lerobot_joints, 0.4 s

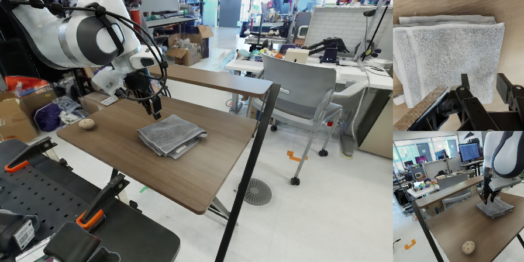R joints 12 39 -8 -121 -5 173 27, 619 38 82, 23 -6 -97, 27 96 1, 40. Camera 229 -383 393, 69 45 -57, 53 -85 -2
{"j1.pos": 12.0, "j2.pos": 38.9, "j3.pos": -8.1, "j4.pos": -121.3, "j5.pos": -4.9, "j6.pos": 173.3, "j7.pos": 26.7, "grip.pos": 45}

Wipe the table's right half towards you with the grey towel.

{"j1.pos": 12.2, "j2.pos": 39.2, "j3.pos": -8.3, "j4.pos": -120.8, "j5.pos": -4.7, "j6.pos": 172.9, "j7.pos": 26.8, "grip.pos": 45}
